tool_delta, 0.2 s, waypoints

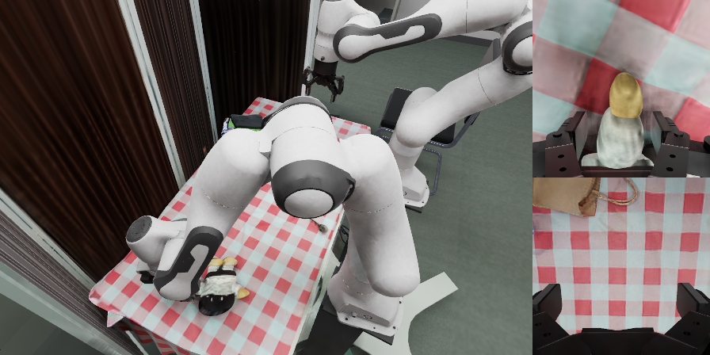R 195 626 950, -1 100 1, 89 2 -46, 85. L -221 909 367, 21 98 -1, 8 0 100, 48. Camera 934, 0 75 67, 100 0 0

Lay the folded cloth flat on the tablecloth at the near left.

L497500486500500500499
